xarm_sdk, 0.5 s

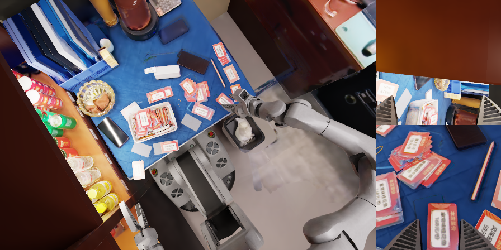R 498 -354 54, 48 14 -87, 27 -96 0, 55. L 357 262 220, 92 0 -39, 39 2 92, 119. Camera 432 -63 1080, 8 -6 -100, -56 -83 0
right.set_servo_cartesian([497.8, -354.3, 53.5, -179.7, -29.8, 15.3])
right.set_gripper_position(390)
left.set_servo_cartesian([356.9, 262.5, 220.4, 112.8, 0.9, 90.4])
left.set_gripper_position(841)

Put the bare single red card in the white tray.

right.set_servo_cartesian([502.4, -356.4, 50.6, -180.0, -30.1, 15.5])
right.set_gripper_position(396)
